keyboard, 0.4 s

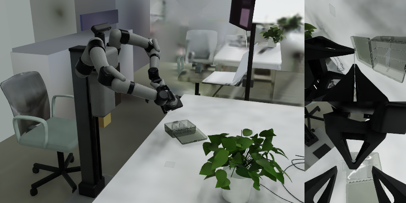R 101 655 1671, -5 68 73, 91 -27 31, 67. L 94 655 1686, 34 70 -62, -5 67 74, 1. Camera 829, 0 34 94, 100 0 0

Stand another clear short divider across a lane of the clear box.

R> d1 r21 s52 k1 e10 j4 L> d4 w2 i1 j1 x1
